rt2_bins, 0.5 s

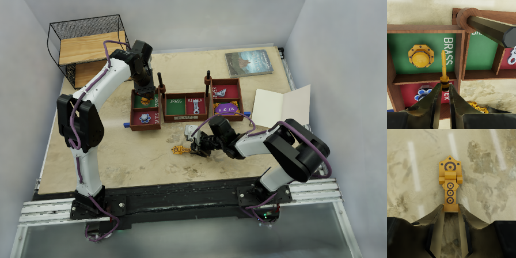R 199 -50 31, 18 82 -54, 98 -19 4, 22. L 407 103 132, 31 -11 -94, 3 -99 13, 11. Camera -166 -35 902, 47 -3 -88, -8 -100 -1

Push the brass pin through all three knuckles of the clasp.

0 128 128 128 128 128 128 255 128 128 129 128 127 128 255
